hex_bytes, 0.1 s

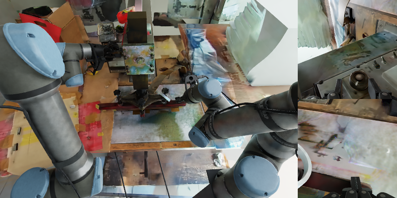R 177 705 563, -15 84 52, 97 1 26, 0. L -162 530 754, 75 41 51, -50 86 5, 42. Camera 764, -1 78 63, 100 1 0

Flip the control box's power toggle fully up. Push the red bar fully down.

7F1804802800800800FFF8007F77FB800800800863
